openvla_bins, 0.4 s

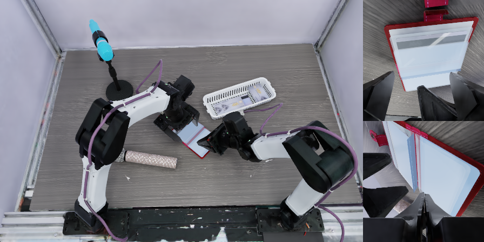R 72 74 1025, -54 -8 84, 52 75 41, 0. L 17 36 1037, 15 38 91, 67 -72 19, 79. Camera 960, -2 -49 -87

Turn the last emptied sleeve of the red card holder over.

130 134 135 128 128 127 0 124 132 129 127 129 128 253
